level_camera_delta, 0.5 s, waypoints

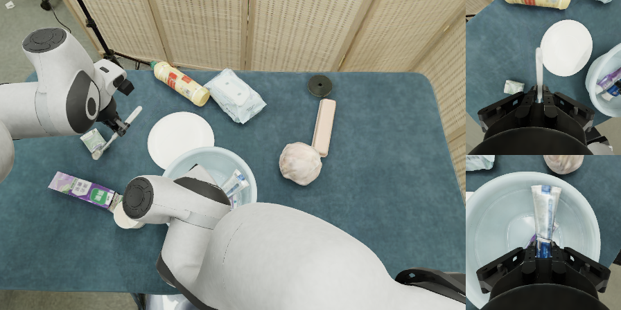R -62 785 168, 29 94 17, 63 -6 -77, 26. L -304 705 354, 1 100 0, 83 -1 -56, 11. Camera 851, 0 93 37, 100 0 0

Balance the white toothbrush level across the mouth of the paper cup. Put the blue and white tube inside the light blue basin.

R501497508504501499474 L500500502500500500489
